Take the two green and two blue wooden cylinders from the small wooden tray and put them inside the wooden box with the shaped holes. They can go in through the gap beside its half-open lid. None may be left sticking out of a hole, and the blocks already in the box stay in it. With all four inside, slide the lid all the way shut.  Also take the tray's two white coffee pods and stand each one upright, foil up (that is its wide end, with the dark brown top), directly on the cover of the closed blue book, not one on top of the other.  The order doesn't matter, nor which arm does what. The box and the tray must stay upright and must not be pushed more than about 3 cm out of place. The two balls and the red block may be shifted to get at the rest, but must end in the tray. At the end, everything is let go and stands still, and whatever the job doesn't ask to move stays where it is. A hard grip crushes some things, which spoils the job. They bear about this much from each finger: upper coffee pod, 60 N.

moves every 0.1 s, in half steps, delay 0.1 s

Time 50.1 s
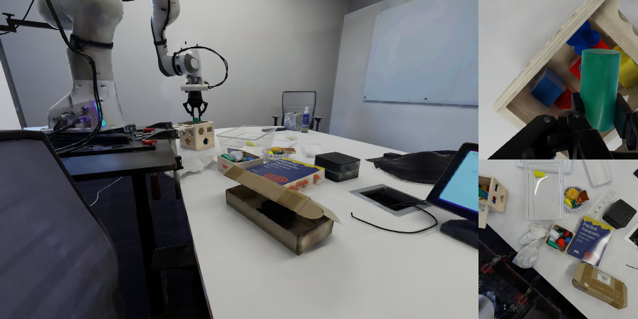C518 R440542550502600494401502489029e411391481

R507576512507502500490
R506574515507502500490
R505562514507502500490
R505550514507502500490
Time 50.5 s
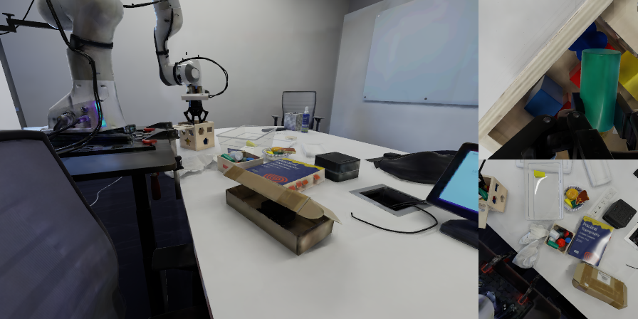C518 R439555550502600494401502490029e413398487

R507534512506502501490
R507522512
R505512511507502500490
R504506509507502500490
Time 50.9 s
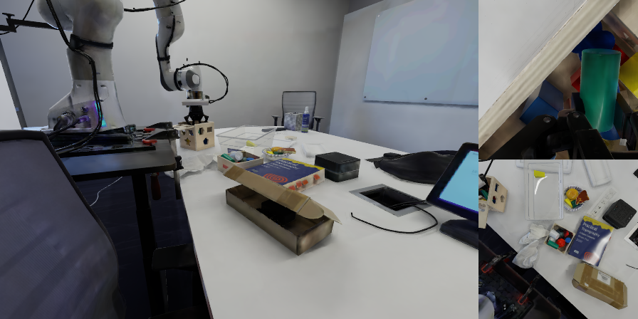C518 R440559550502600494401502490029e413402489

R502506506506502501514
R502504506506502501508
R502504506506502501508
R502502506
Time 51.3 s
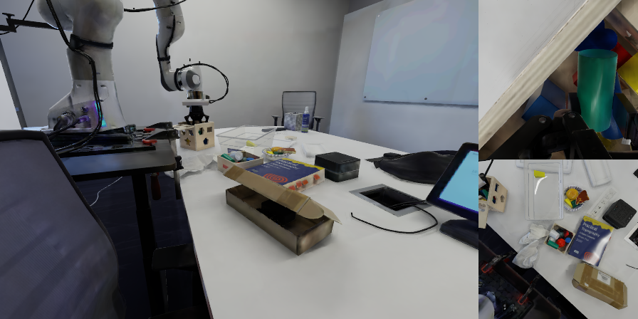C518 R440559551503600495401502490035e414402489

R501484504
R500464503
R497428502
R494396499
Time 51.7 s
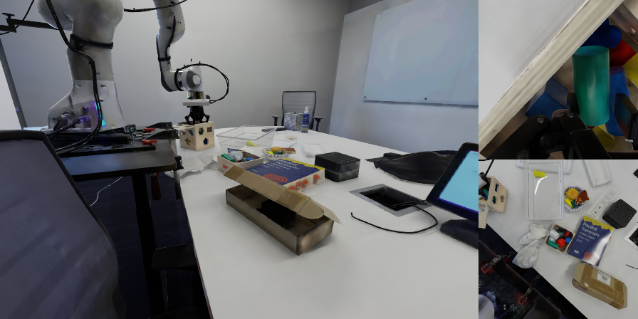C518 R441558552503600497400503491037e414401488

R491366492
R489348481
R484380475
R481420471
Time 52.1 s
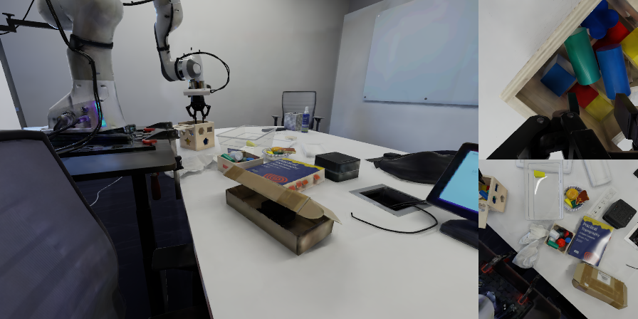C518 R443543555504600498400504491037e412394483

R479460468
R480484473
R482490476
R484488482
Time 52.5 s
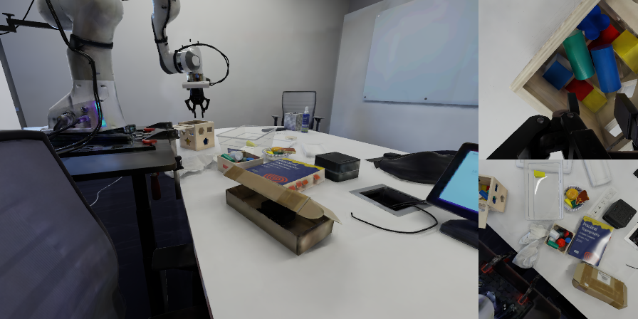C518 R442537553504600498400504491037e410389479

R487486485
R492484489
R495488494
R498494497
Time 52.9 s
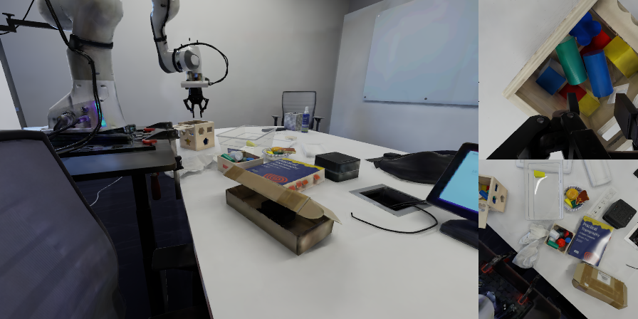C518 R440536552503600497400502492037e410387478

hold
hold
R501504502
R502504503
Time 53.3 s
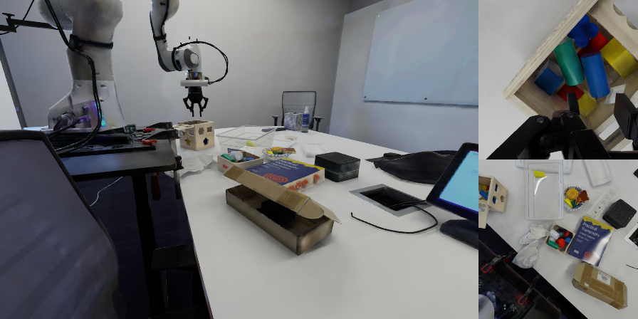C518 R440535551502600497400502491037e410387477

R502504503
R502504503
R502504503
R502504503
R502504503
R502504503
R502504503
R502504503
R501504504
R501504504
R501502504
R501502504
R501500504
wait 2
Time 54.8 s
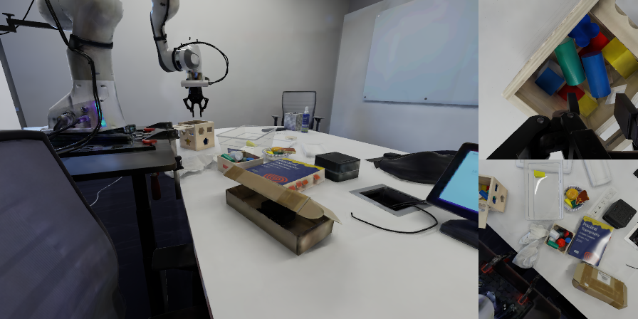C518 R440536551502600497400502491037e410387477

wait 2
R506500495500502500500e500500500
R524502485500514500500e508500497
R552504469500532500500e520500490
R587508449502552499500e533498484
R616510425502574499500e547498476
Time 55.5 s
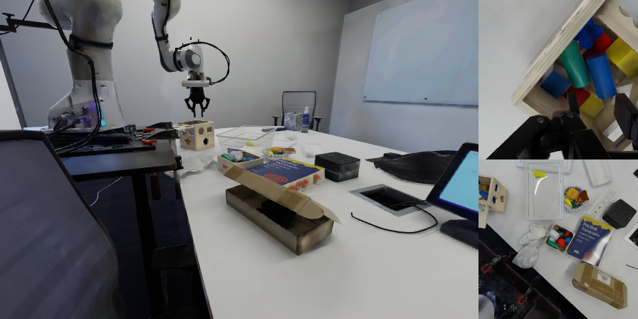C518 R444536550501600497400501499037e412387477

R635512401502590499500e555496467
R647512380503606498500e559496459
R653514360503618498500e563494451
R652514342503628498500e563494444
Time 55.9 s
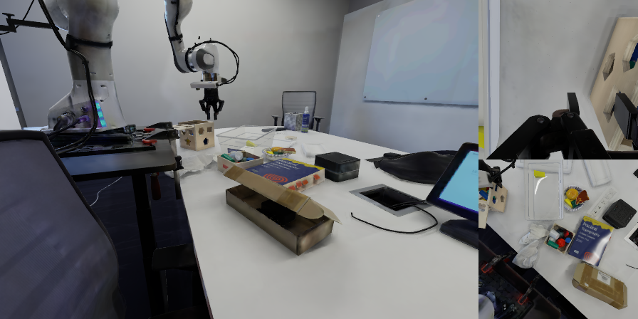C518 R465538535499600497410501543037e421387472

R646512324502634496500e563492437
R637512308502638496500e559492432
R623510298502640496500e554490425
R606508293502642496500e549490422
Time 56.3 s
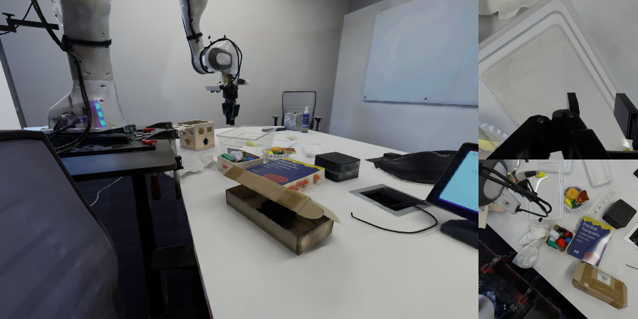C518 R490541508498600498457501590037e432387463

R586506293502638496500e541490420
R569504296502634496500e534488421
R548502306499626496500e524488425
R532500320499614496500e518486430
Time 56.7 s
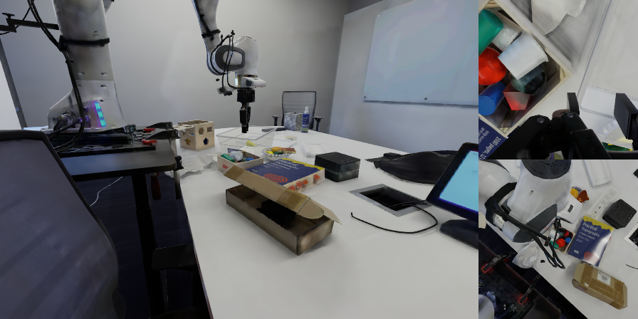C518 R506543476498600500526501597037e440388451

R517498344499602496500e509486438
R507494371499586496500e504486448
R499492401500568497500e498486460
R493488436500548497500e493486473
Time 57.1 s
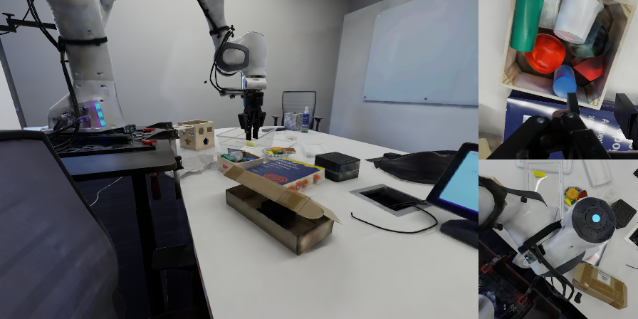C518 R511545451498600500569501572037e444388442

R491486467500530497500e488486487
R488486487499516496500
R489486495499510496500
R488486497498508497500
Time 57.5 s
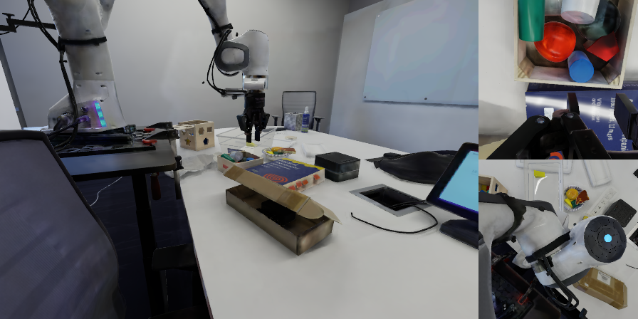C518 R511545445499600500578501562037e445388439

R488484497499506498500
R488484497
R490486497
R492488496
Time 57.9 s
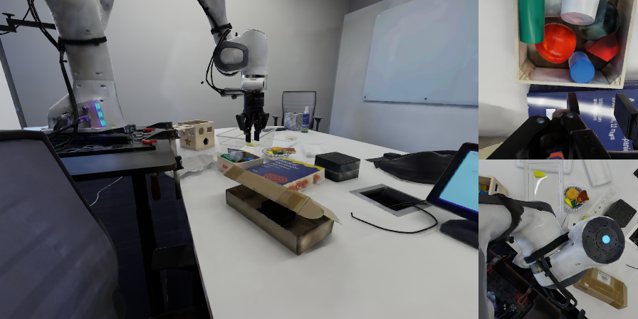C518 R510545445499600500580501560037e445387439

R496492498
R497496500
hold
hold
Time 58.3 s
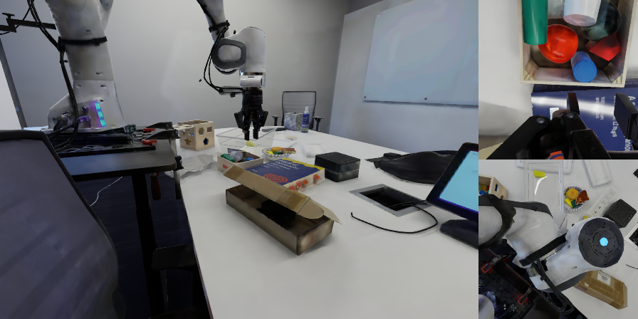C518 R509543445500600500580500559037e443386439

R502502499
R503502498
R503502498
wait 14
R500530503
R499554506500502500500
R500578510
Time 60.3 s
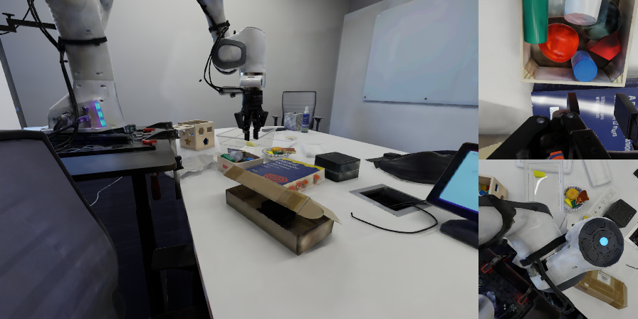C518 R509545445499600499580501560037e445387440

R501588514
R502570516
R505560514503506498500
R507550512503506498500
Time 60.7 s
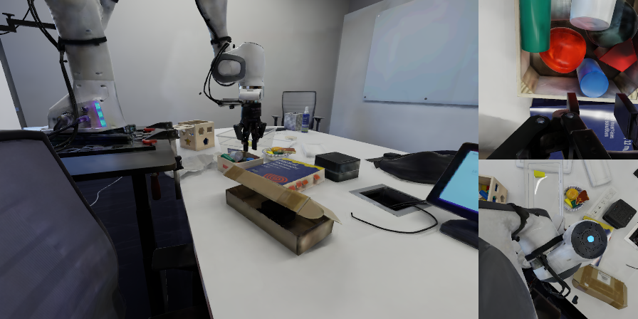C518 R509555445499600498580502560037e450393441

R507534512503506498500
R504532512504504499500
R504532512504504499500
R503530510504504499500
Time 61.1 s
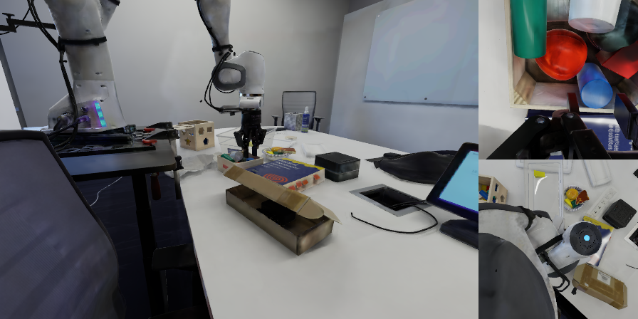C518 R509560445499600498580502560037e453398442

R503528510503504498500
R500526510
R498524511
R499524508
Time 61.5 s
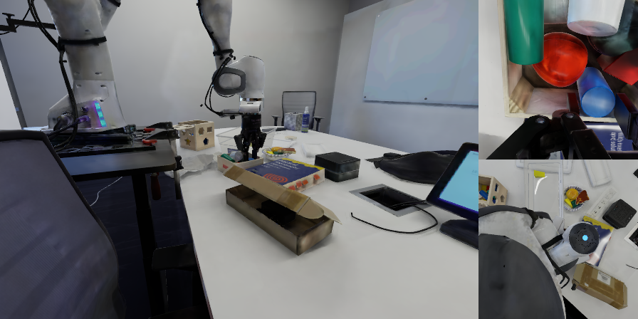C518 R509564445499600498580502560037e455401442

R499524508
R500520510504504499500
R500512510504504499500
R502508509504504499500
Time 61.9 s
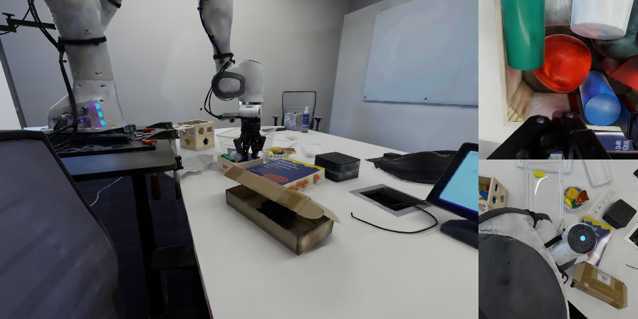C518 R508567445499600498580502560037e457403443

R502504509
R500502510
R500502510
R499502508
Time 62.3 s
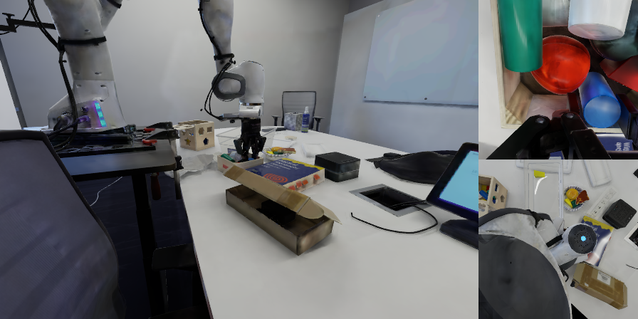C518 R509567446499600499581502559037e457403442

R501502504
hold
hold
hold
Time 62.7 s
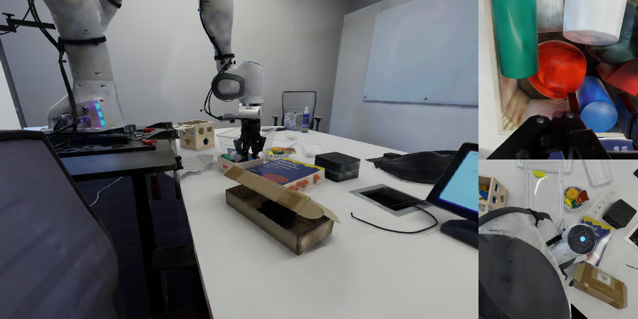C518 R509567446499600500582501558037e457404442

hold
hold
hold
R498500501500500500463
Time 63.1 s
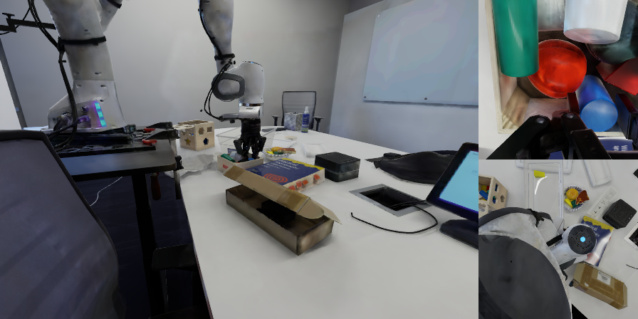C518 R509567446499600500581501558037e457404442

R498500501500500500463
R500500500500500500466
R500500500500500500470
R500500500500500500470
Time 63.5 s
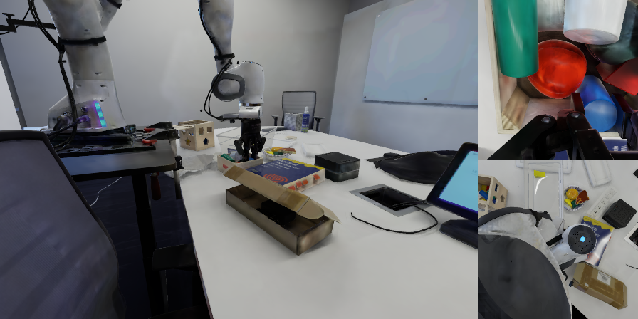C518 R509567446499600500581501558030e457403442

R500500500500500500470
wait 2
R495490504
R490480507
R489464508
R486446508
R486426505
R481410501
R480380497
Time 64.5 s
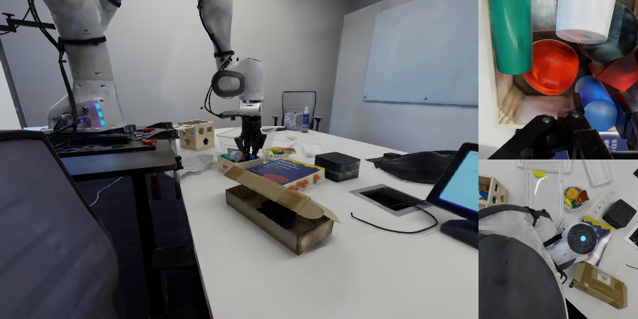C518 R510563448501600501581499559030e455400442

R481356491
R482336489
R482326489
R475368489
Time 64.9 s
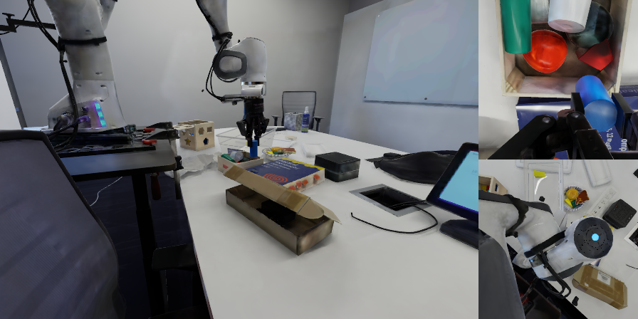C518 R513544448502600501581498559030e446389440

R468414491
R464458492496502505490
R467484492495502506490
R471490491494502505490
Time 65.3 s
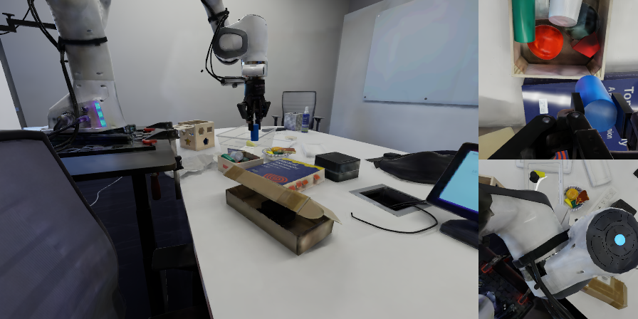C518 R512535447502600502580498559030e438381438

R479488495
R489486498
R496486501
R500490500
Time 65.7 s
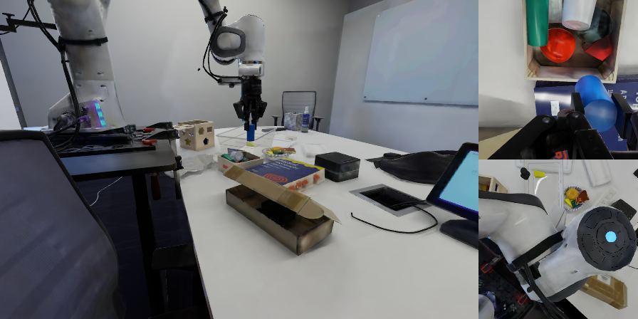C518 R508534447500600499581501559030e436380439

R502496499
hold
R502504499
R503504500
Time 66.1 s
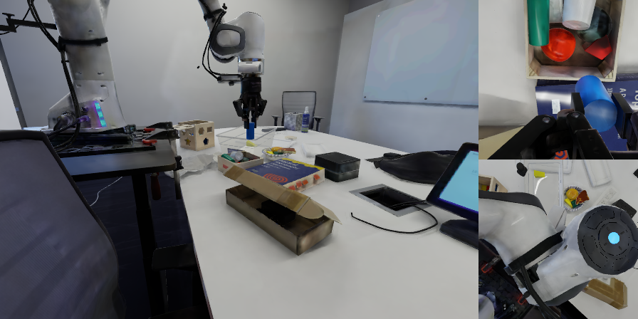C518 R508533446500600499581501558030e435379439

R503504500
R503504500
R503504500
R503504500
R503504500
R503504500
R503504500
R503504500
R503504500
R503504500
R503504500
R503502500
R506502501
R506500501
R506500501
hold
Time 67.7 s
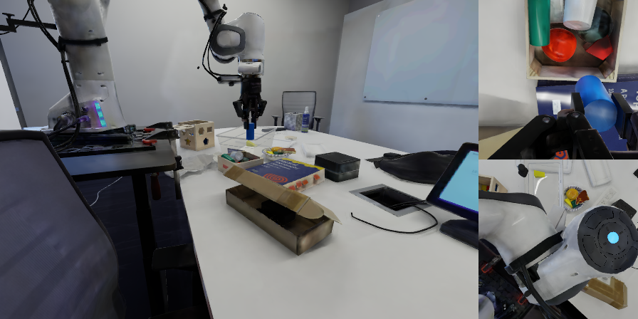C518 R508533446500600499581501559030e436379439

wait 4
R499500513502496499490e500500503
R499498550503480500490e498502514
R494496606504456499490e494504532
R483494669506430498490e486506555
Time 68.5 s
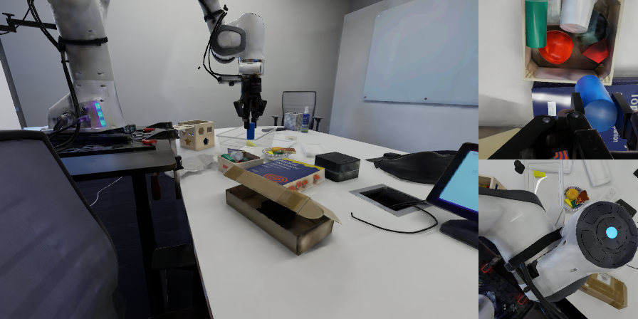C518 R509533450500600500578500563030e435380440

R462492726506408498490e476508575
R434490769506390498490e466510589
R443494696504418499490e474508566
R419494704506410501490e466510569
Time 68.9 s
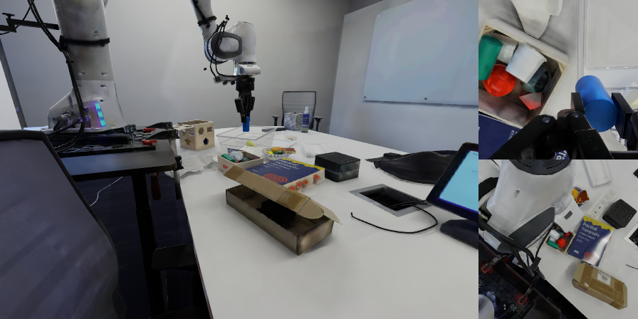C518 R503532483502600503542496591030e432380450

R389492718506396501490e459510572
R347486754507376500490e443512581
R373490692506410501490e455508563
R350490684507408502490e446510562
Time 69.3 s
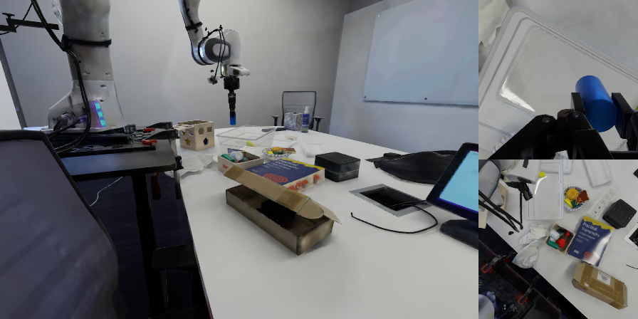C518 R486530518501600508489493599030e426382460

R335490671507402502490e444510556
R312488673507396502490e437510556
R304486659506404501490e435510553
R328490624504420502490e444508541
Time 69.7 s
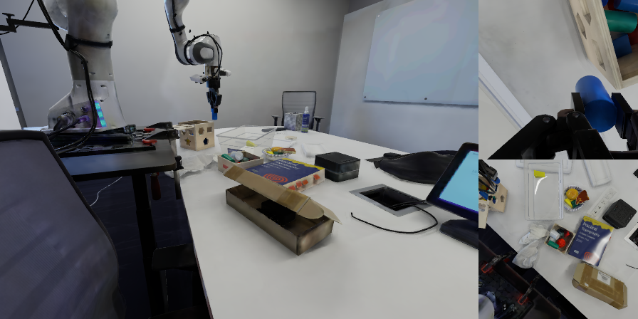C518 R456528550497599512437489577030e416383470

R382494576502444503490e461506528
R442498533500468503490e481504514
R485500506500486503490
R501502494498494504490
